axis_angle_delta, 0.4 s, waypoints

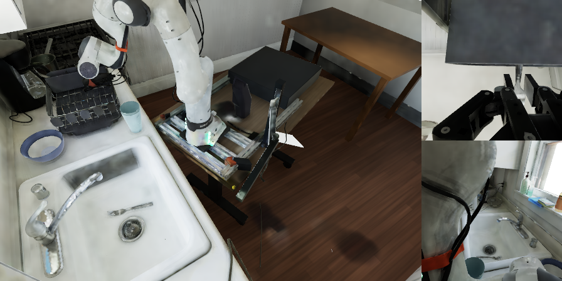R 121 -694 175, -37 -86 -36, 92 -39 -2, 21. Camera 596 597 864, -51 -44 -74, -66 75 0

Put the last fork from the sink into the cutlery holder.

position: 0.6 -0.7 -0.2; rotation: -0.92 -0.38 0.04 1.6; gripper: 4.0
